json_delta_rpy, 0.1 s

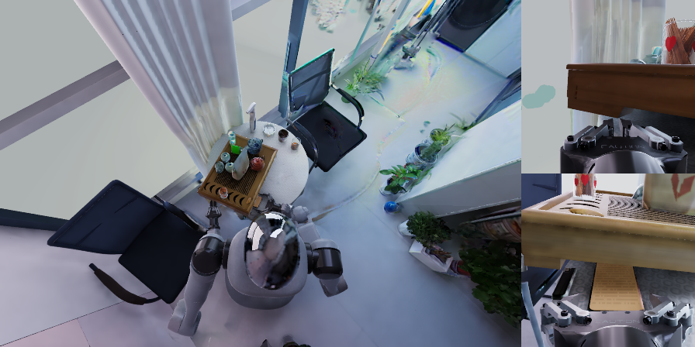R 301 61 9, 31 86 -41, 94 -34 0, 97. L 297 325 45, 98 18 -7, 18 -98 0, 11. Camera 20 33 1278, 35 1 -94, 5 -100 1

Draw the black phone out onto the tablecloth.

{"right": {"position": {"x": 0.6, "y": 1.6, "z": -1.0}, "grip": 0.95}, "left": {"grip": 0.11}}
